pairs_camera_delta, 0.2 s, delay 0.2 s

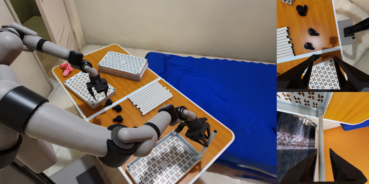R 292 212 751, 61 76 21, 57 -61 56, 35. L -208 27 966, 14 88 46, -90 31 -30, 58. Camera 860, 0 -69 -73

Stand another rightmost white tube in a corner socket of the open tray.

R: position x=-36 y=-33 z=+9 rotation rx=+5.3 ry=+0.0 rz=+4.1 grip=+1 | L: position x=+0 y=+0 z=+0 grip=+1
